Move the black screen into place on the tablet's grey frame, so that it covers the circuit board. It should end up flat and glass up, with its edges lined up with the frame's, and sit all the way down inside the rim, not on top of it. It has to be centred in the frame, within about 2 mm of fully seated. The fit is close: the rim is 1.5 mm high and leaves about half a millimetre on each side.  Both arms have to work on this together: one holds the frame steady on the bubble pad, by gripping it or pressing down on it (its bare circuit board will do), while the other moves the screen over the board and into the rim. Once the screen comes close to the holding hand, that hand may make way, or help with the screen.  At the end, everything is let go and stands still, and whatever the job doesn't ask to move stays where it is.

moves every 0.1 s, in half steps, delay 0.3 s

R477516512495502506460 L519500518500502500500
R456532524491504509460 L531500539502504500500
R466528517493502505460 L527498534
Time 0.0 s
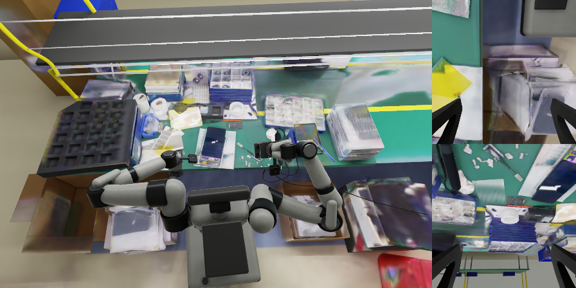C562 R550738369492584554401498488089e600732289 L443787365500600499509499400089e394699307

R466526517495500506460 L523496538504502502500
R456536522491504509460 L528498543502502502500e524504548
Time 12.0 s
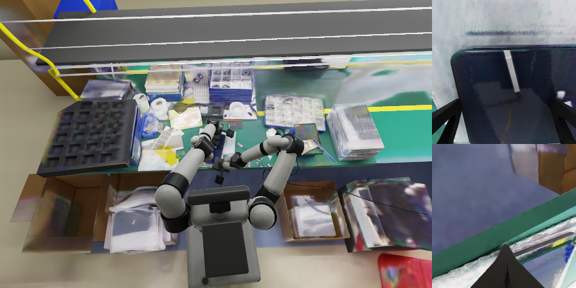C562 R491817377460590518412457518000e569709355 L493815423499600498476498403090e480708354

R495496506 L495508490
R497496506 L495508490
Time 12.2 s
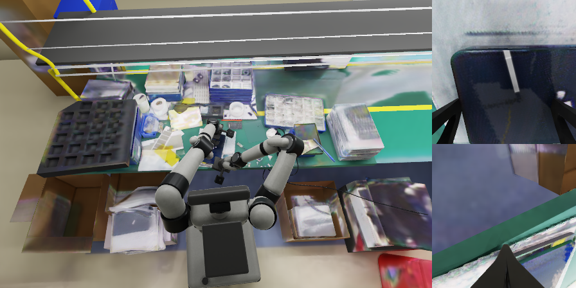C562 R491817377459590518412456518000e569709355 L493815423499600498476498403090e480708354

R500498504 L495508490
R500498504 L495508490
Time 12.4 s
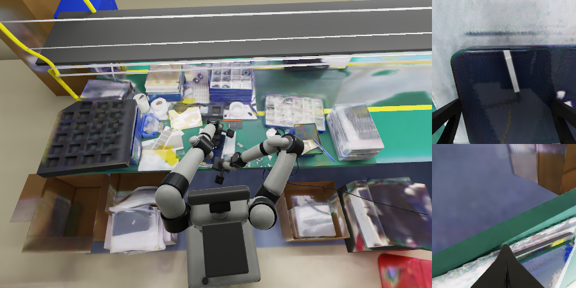C562 R491817377459589518412456518000e569709355 L493815423499600498476497403090e479708354

R500498504 L495508492
R500498504 L495508490
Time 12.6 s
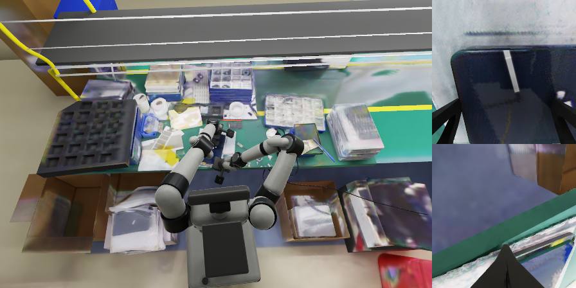C562 R491817377459589518412456518000e569709355 L493815423499600498476497403090e479708354

R500498504 L495508492
R500498504 L495508492
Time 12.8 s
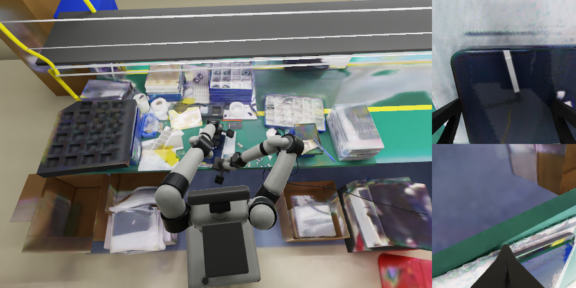C562 R491817377459589518412456518000e569709355 L493815423499600498476497403090e479708355

L495508492
L495508492
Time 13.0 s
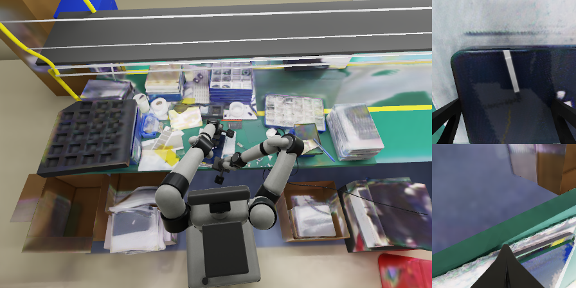C562 R491817377459589518412456518000e569709355 L493815423499600497476497403090e479708355

L495508492
L495508492
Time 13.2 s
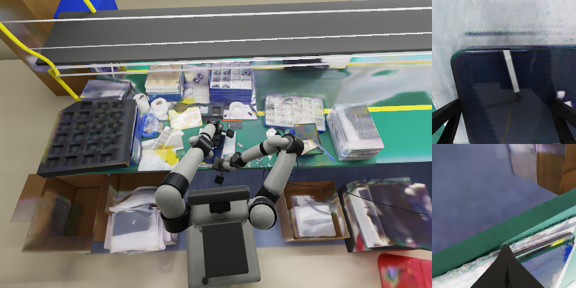C562 R491817377459589518412456518000e569709355 L493815423499600497476497403090e479708355

L495508490496498500473
L495508490494498501473
L495508492494500501479
L495510486492500501494
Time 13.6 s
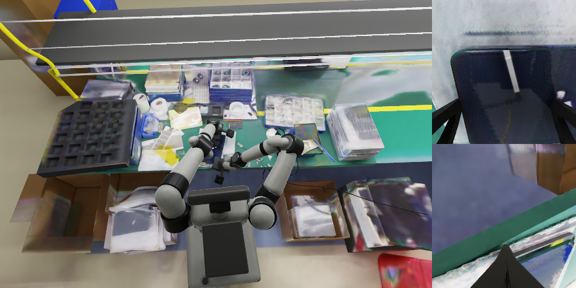C562 R491817378459589518412456518000e569709355 L493815423499600497476497403087e479708355

L494512481490498501500
L496512482492498501500
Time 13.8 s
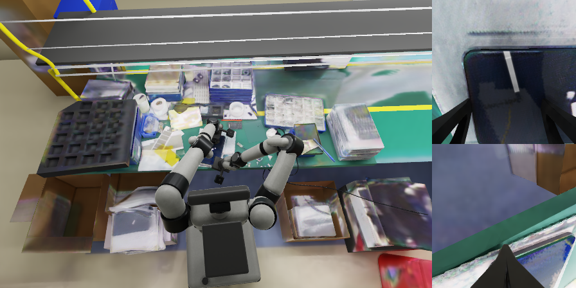C562 R491817378458589518412456517000e569709355 L493814424500600498476498403066e479708355

L496512482492498501500
L494512481492498501500
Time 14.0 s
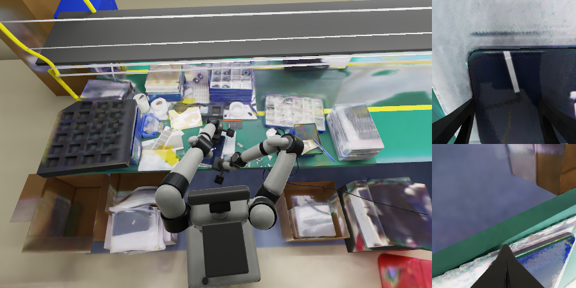C562 R491817377458589518412455517000e569709355 L493814424500600498476498403063e478708355

L496512482492498501500
L496510482492498501500
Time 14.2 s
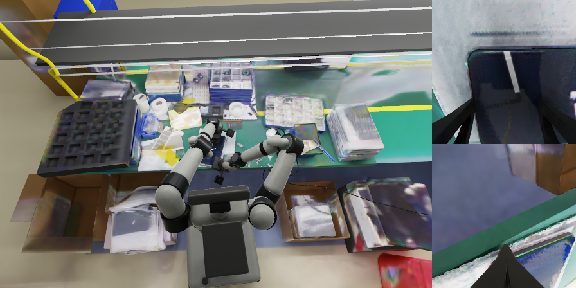C562 R491817377458589518412455517000e569709355 L493814424500600498476498403063e478709355

L496510482492498501500
L496512482492498501500
L494510481492498501500
L496510482492498501500
L496510482492498501500
L494510481492498501500
L496510482492498501500
L494510481492500501500
L494510481492500501500
R502500500 L495508484492498501527
R502500498 L495504488492498501527
R501492494 L498492498494498501516
R499482486 L499482508
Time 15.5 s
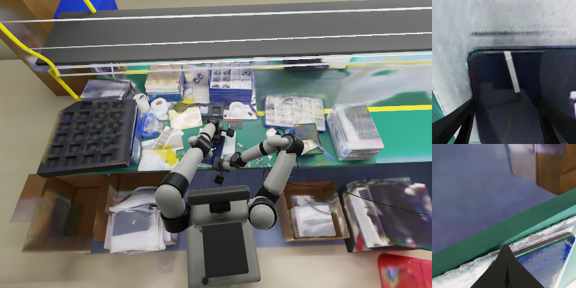C562 R491817377458589518412455517000e569709355 L493815424500600497476497403068e478709355

R499462484 L499468514
R498448482 L502452522
